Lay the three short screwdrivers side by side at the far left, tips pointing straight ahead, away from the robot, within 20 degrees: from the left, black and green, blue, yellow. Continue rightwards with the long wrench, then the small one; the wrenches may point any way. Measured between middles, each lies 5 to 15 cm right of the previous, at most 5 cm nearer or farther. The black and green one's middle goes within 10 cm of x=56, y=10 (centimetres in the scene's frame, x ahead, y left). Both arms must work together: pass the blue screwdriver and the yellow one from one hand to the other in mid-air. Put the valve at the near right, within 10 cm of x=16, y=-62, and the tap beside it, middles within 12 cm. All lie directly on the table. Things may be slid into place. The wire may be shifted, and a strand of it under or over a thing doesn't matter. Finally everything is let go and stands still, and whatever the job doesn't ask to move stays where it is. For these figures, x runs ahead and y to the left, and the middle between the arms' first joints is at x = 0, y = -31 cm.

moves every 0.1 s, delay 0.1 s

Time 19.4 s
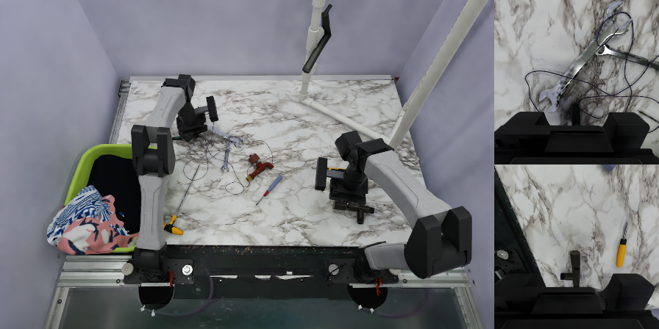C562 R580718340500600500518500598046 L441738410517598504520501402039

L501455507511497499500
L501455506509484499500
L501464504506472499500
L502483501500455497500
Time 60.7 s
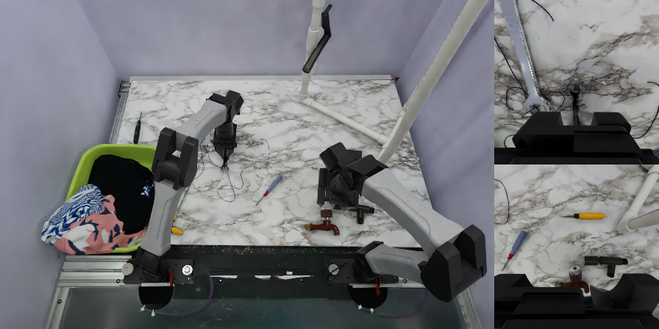C562 R561718333504596526599500487060 L478739387500600507600501494015

L502501504
L502501504
L502501504
L502501504
L502501504
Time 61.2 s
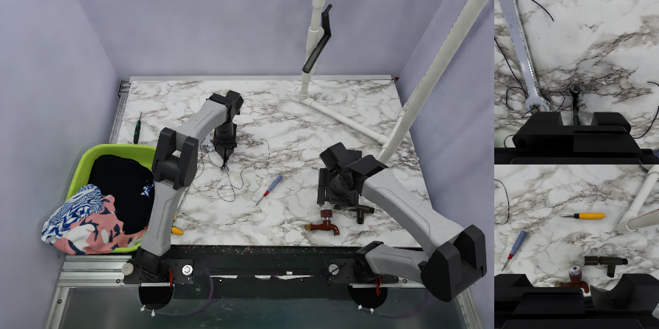C562 R561718333504596526599500487060 L478739387500600507600501494015

L502501504
R496500502499493499500 L502501506
R492500505498486497500 L502500509503500499500
R482500512496470493500 L502500516505499500500
R472498519496455491500 L502499524507498500500
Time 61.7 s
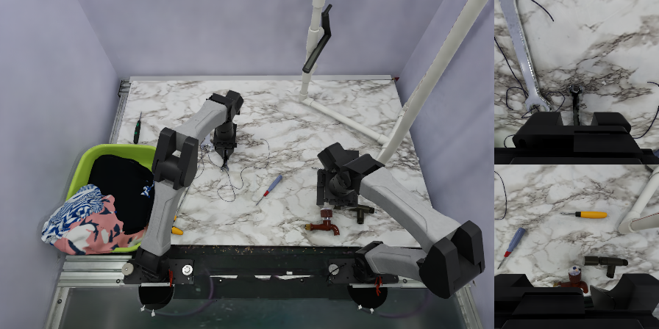C562 R561719333505597523600496494060 L478739389501600509600500495015

R466495525496444491495 L498499523506498501500
R465495526496438491495 L496499527507497502500
R465495526495435491495 L495499533509497502500
R465496526494432492500 L495499535510497502500
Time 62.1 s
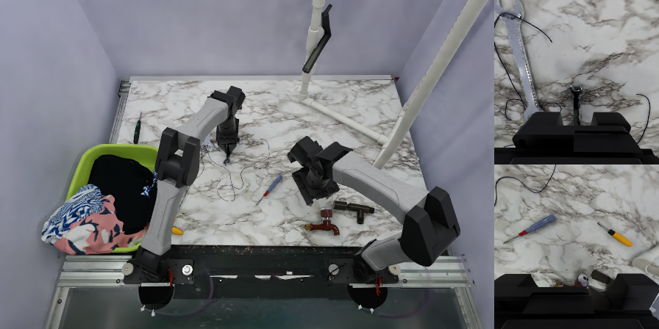C562 R549720340504598518584487553054 L481739396502599515600499495014

R465497524493431492500 L492499535510496502500
R467497523493430492500 L490499534509496502500
R468497521492430492500 L488499533508496503500
R467497521492429493500 L486499531507495503500
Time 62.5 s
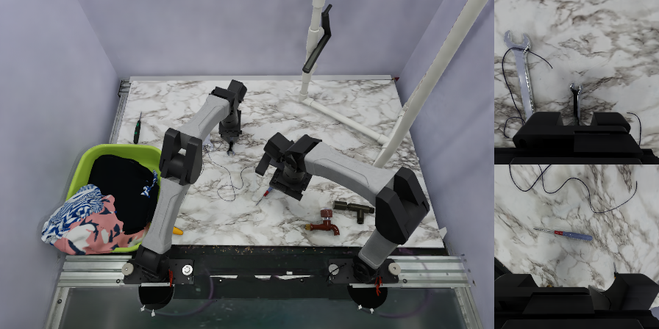C562 R539720347502599514539486591052 L483739405503597525600497497014

R467497521492429494494 L484500526506496504500
R466498520492428495494 L482500520504496505500
R467498519492429496500 L482500511501496505500
R466499519492431497500 L481502502497497506500
